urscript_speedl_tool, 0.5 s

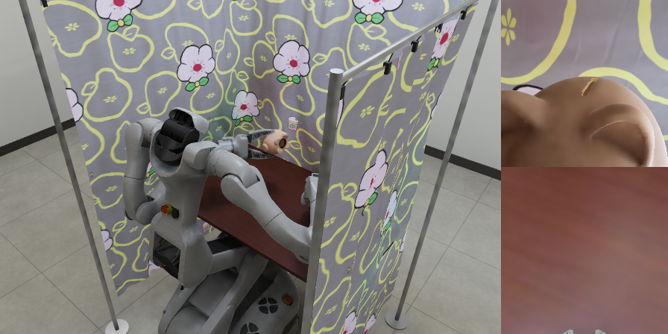R 281 1210 1473, 14 75 64, 98 0 -22, 9. L 89 961 1584, 95 8 30, 0 -97 24, 102. Camera 1236, 0 56 83, 100 0 0

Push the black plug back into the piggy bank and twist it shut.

speedl(in_tool([-0.002, 0.000, 0.005, 0.00, 0.00, 0.00]), a=5) # right
rq_move(238) # right
speedl(in_tool([0.000, 0.000, 0.000, 0.00, 0.00, 0.00]), a=5) # left
rq_move(123) # left
